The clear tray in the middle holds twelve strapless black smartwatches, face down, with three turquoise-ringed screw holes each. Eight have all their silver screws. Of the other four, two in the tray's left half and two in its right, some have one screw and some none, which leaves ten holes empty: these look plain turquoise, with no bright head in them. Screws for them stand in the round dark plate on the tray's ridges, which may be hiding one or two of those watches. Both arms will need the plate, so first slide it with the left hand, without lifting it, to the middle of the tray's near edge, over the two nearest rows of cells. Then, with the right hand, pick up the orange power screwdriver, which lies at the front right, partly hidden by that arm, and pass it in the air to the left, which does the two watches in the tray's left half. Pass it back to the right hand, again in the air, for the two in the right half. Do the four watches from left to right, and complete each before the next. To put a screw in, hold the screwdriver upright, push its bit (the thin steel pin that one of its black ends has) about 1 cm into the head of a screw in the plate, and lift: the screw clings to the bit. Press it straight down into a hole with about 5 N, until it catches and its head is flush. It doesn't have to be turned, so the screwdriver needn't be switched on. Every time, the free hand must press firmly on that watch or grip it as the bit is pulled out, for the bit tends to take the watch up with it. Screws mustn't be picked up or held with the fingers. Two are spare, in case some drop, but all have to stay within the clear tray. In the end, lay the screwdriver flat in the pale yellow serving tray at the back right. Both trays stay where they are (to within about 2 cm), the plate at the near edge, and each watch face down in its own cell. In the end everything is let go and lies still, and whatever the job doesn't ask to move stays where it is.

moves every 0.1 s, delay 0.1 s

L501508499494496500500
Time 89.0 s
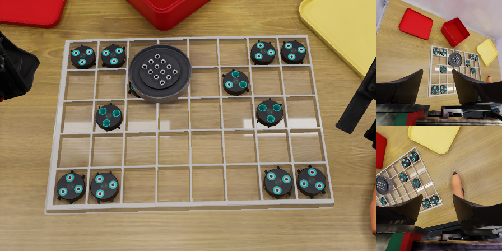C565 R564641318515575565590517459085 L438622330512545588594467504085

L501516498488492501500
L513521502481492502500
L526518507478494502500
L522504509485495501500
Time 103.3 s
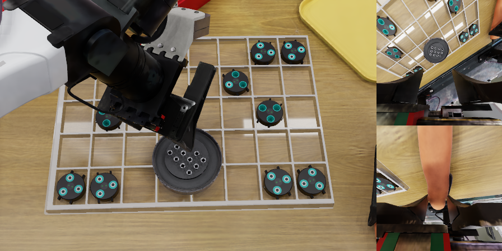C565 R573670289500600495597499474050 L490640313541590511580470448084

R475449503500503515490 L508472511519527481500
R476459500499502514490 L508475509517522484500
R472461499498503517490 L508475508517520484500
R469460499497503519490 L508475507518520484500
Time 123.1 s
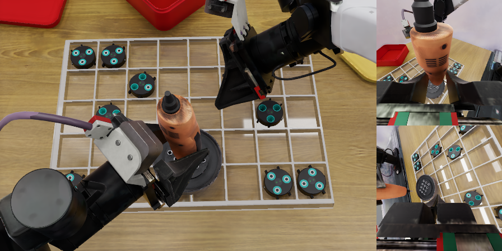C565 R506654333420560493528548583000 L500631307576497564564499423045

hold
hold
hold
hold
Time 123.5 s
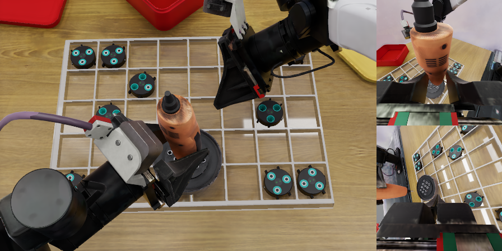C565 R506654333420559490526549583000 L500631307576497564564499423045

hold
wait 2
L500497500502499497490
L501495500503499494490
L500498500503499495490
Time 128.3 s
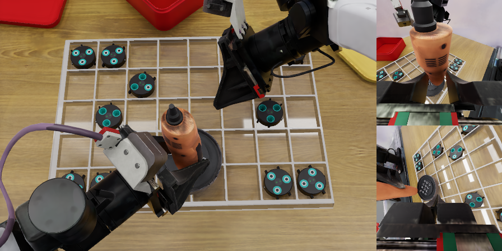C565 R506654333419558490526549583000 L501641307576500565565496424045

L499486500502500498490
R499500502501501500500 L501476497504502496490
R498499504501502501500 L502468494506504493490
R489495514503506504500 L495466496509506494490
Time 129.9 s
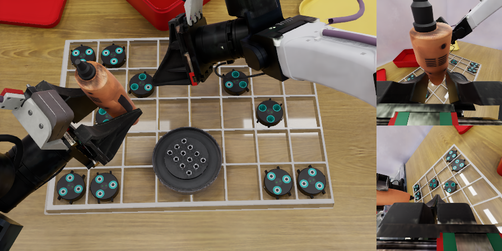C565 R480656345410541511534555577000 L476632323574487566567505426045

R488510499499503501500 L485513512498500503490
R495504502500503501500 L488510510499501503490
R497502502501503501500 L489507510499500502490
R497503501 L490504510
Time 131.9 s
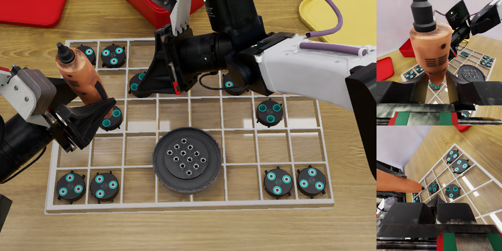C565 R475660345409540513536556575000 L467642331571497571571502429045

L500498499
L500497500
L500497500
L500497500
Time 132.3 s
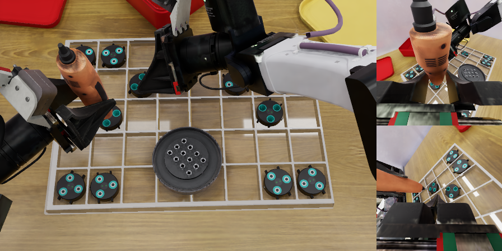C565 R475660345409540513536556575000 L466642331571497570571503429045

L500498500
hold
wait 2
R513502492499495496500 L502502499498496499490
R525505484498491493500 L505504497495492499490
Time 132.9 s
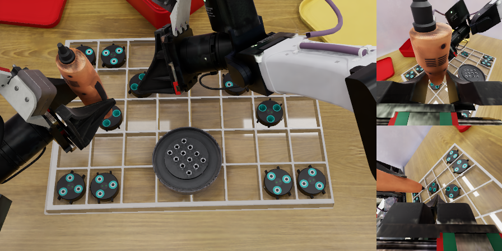C565 R475660344409540513536556575000 L466642331571497570570503429045

R538503478498487490500 L515499490495493498490
R546496475499485490500 L523497483496496498490
R551488476500485491500 L526497479496497498490
R541486479501487494500 L518505483494497499490
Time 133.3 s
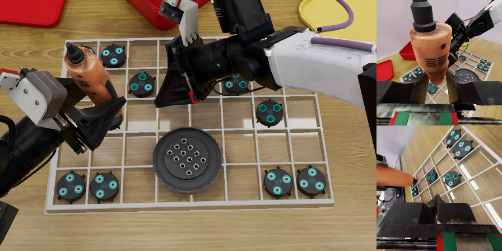C565 R484663339413549504535555576000 L472636328570493571572504430045

R538485479501487494500 L518506482494497499490
R537485479500487495500 L520504481495498499490
R541482480500486494500 L527500477496499498490
R533479487501489497500 L521500481497499498490
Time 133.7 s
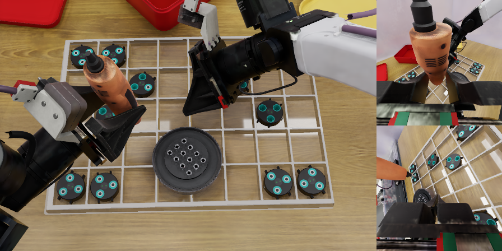C565 R495663334418557495532553578000 L480632322571491570570503429045

R525474494503491500500 L520499483497498498490
R518473497504493502500 L521498484497498498490
R514473500504494502500 L525496482498499498490
R510475502503496503500 L528499482498501499490
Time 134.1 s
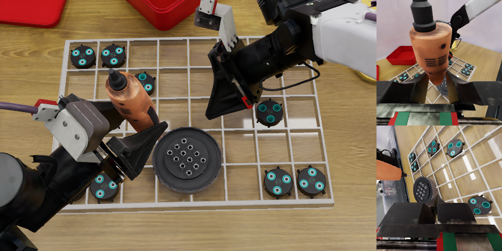C565 R503661332421560491530551581000 L488631315573491568568501427045

R505477502503497504500 L522502489498499500490
R502480500502497504500 L518505493498498501490
R500481499502497504500 L515510495497498502490
R500481500502498504500 L513508496498499502490
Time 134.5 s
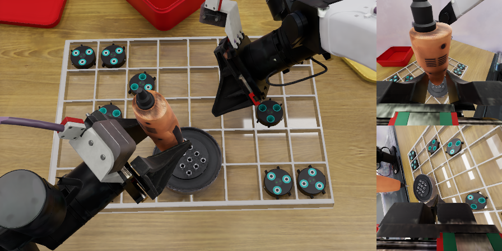C565 R505660332421561490529550582000 L496632309575493566566500425044

R499481501502498504500 L512505497
R499482502502499504500 L511503497499500501490
R499486502501499503500 L511503496
R500494500 L511502495500501500490
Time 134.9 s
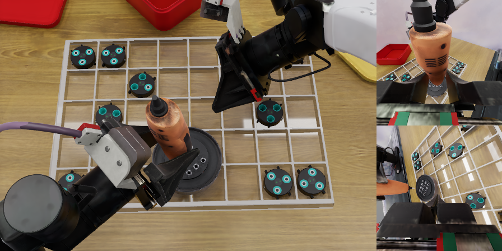C565 R505656332420559490526549583000 L498634308575495566566500425044

L512504495499501501490
R501504498 L511504495
R501504499 L509500497
R500504500 L506499498
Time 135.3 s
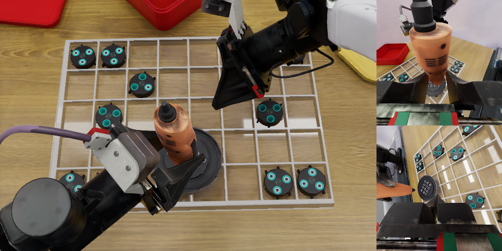C565 R505654332419558490525550583000 L499635307576496565565501424044

R500504500 L505501499
R500504500 L504501499
R500504500 L505501499
R500504500 L504500499
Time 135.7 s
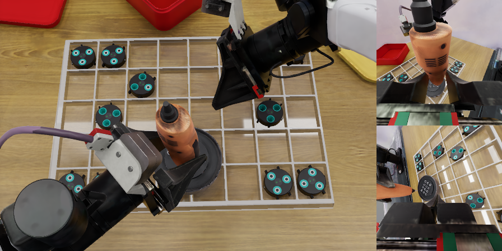C565 R505654332419558490525550583000 L500635306576497565565501424044

R500504500 L503499500
R500504500 L501497500
R500504500 L500497500
R500504500 L500497500
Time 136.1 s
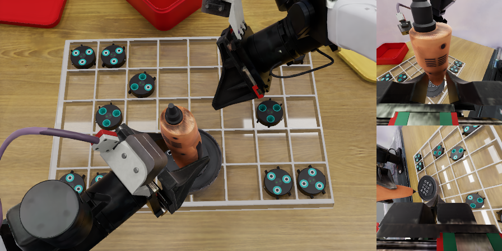C565 R505654332419558490525550583000 L501635306576498565565501424044

R500504500 L500497500
R500503500 L500498500
R500503500
R500503500
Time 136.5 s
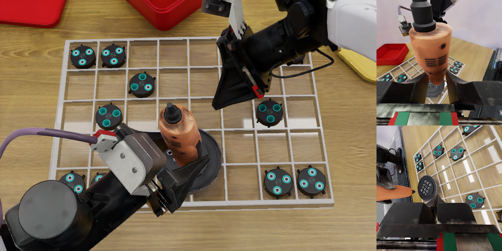C565 R505654332419558490525550583000 L501635306576496565565500424044

R500503500
R500502500
hold
hold
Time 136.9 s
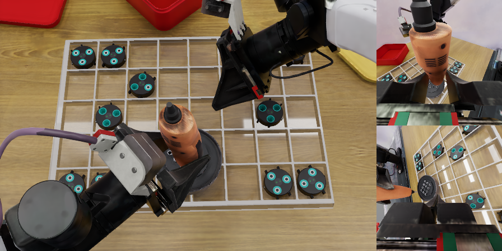C565 R505654332419558490525550583000 L501635306576496565565500424044

hold
R500500503505501502500
R500499507510502504500
R505500501515504506500
R510494497520506508500
R514487496525508511500
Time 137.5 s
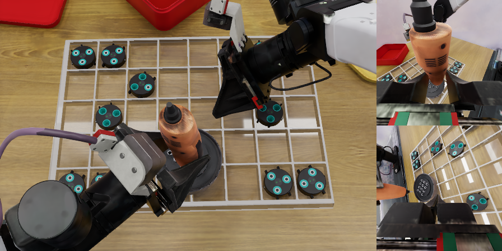C565 R506660330418557492525548584000 L501635306576496565565500424044

R514483502529509512500
R512484506531509513500
R511487508531509512500
R511486509532509513500
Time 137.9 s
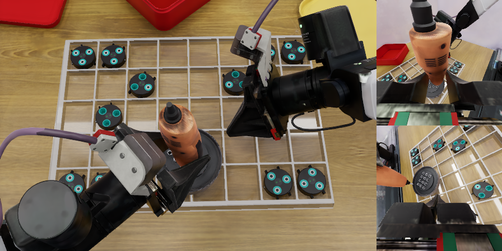C565 R511661323414550508528534590000 L501635306576496565565500424044

R511483511534510513500
R511479512535510514500
R510476513534509513500
R506474515529508511500
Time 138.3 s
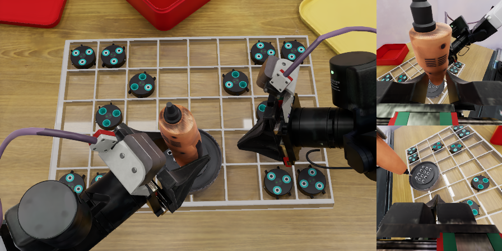C565 R516663320411539524532516593000 L501635306576496565565500424044

R504475516522506508500
R502478514516505505500
R503484510511504503500
R504491506507504502500
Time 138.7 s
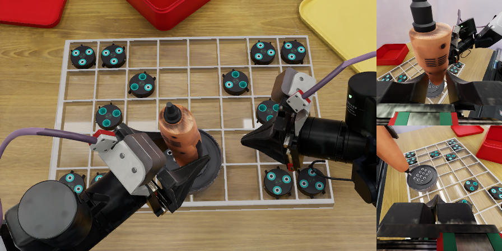C565 R517661321410529532534503594000 L501635306576496565565500424044

R505495503505504502500
R505495504504504501500
R505494505504504501500
R503494507504504501500
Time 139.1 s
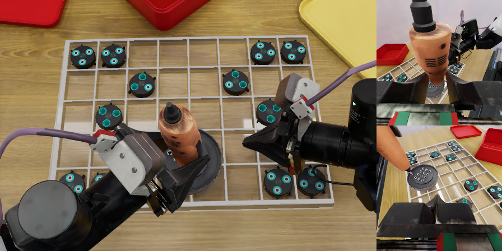C565 R517661320410528533535501594000 L501635306576496565565500424044

R503493507504504501500
R503494506503503500500
R503495506503503500500
R503495505502503500500
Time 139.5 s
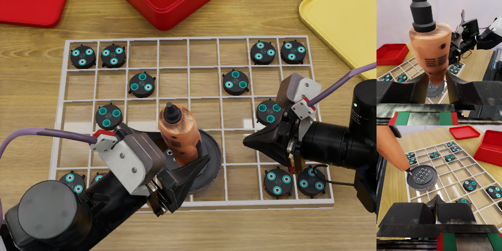C565 R518661320410527534536500593000 L501635306576496565565500424044

R502495504502502500500
R501495503
R500497501
hold
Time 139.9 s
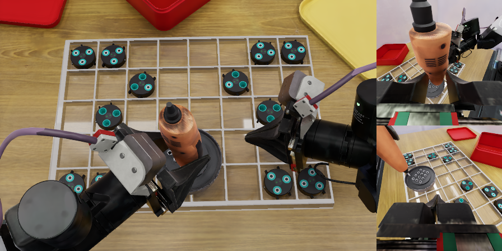C565 R518659321411526537538499593000 L501635306576496565565500424044

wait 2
L500500500501501500490
hold
L500503501
L500506501
L499506501501500501490
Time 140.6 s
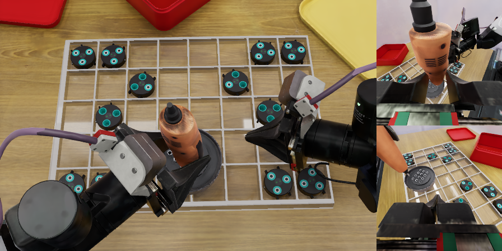C565 R518659322411526537538499592000 L501635306576496565565500424044

L498504501
L497501501
L497501501
L497501501
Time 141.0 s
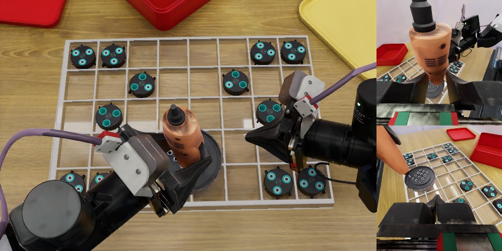C565 R518659322411526537538499592000 L502636306577496564564501423044

L497501501
L497501501
L497502501
L497504500
L498504500
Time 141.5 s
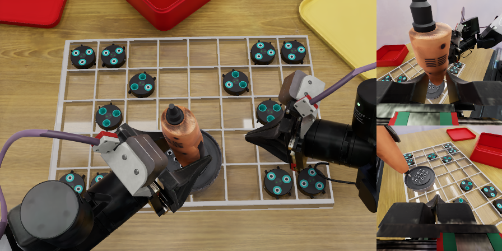C565 R518659322411526537538499592000 L501635306576495564565501424044

L499503500
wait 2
L500502500
L500502501501500502490
L500506501
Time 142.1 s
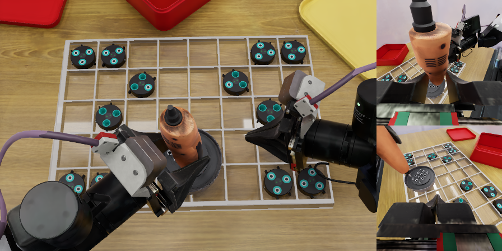C565 R518659322411526537538499592000 L501636307576496565565502424044

L501509501500500504490
L501512501499500504490
L501513500498500504490
L501514500498501504490
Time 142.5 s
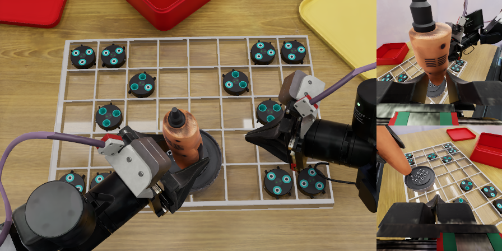C565 R518659322411526537538499592000 L501638307576498565565504424044

L501516500498501505490
L500516500498501506490
L499517499498500506490
L496521497497500507490
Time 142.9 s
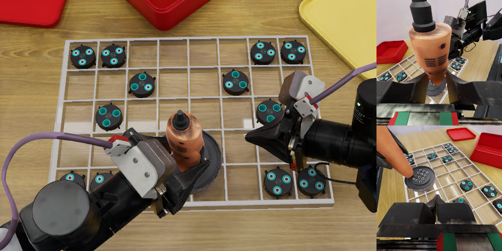C565 R518659322411526537538499592000 L501641307576501565564505424044

L495525496495500508490
L494527495493500508490
L494528494491500507490
L494529494491500508490
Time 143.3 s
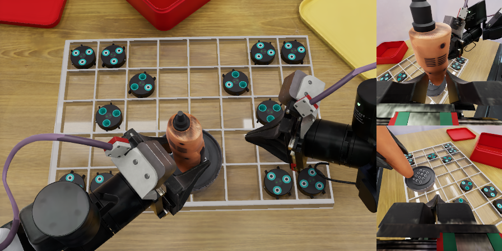C565 R518659322411526537538499592000 L501641307577500564564505424044

L494531494491500508490
L493533494491500510490
L492535494491500511490
L492535494492500511490
L492536494492500512490
L493531495493500510490
L495525496494500508490
